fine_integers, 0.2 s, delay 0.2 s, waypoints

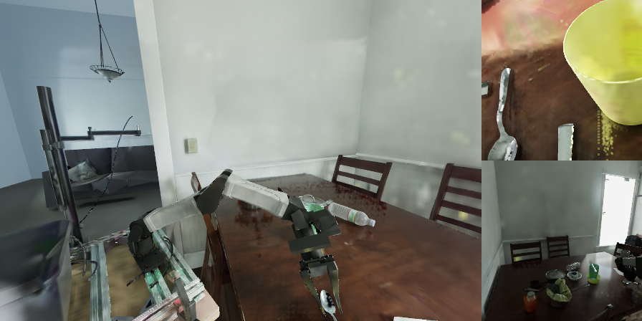R 248 -537 45, -56 -64 -53, -57 76 -31, 34. Camera -122 -618 482, 70 69 -20, 70 -72 -4
24833,-53671,4536,5202,-21486,7090,3421

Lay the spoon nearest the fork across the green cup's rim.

24482,-54260,3103,5475,-21352,7000,3440
